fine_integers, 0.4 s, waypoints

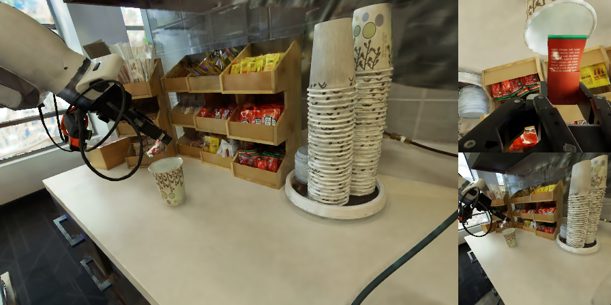R 476 -33 183, 66 -7 -75, 24 96 13, 35. Camera 202 -516 338, 66 64 -38, 66 -74 -12
47584,-3294,18281,3544,23893,417,3468

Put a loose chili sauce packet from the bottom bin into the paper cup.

47799,-2080,18637,8,21357,30,32
